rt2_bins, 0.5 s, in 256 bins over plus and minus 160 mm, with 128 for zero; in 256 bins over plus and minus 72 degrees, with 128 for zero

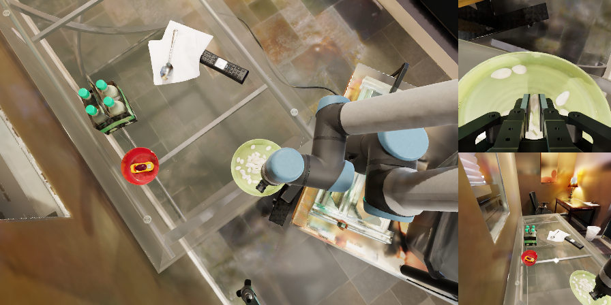R 256 206 35, 0 0 -100, 24 97 0, 9. Camera 335 338 975, 7 -15 -99, -91 -42 0

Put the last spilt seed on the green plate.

0 136 125 173 128 128 128 104
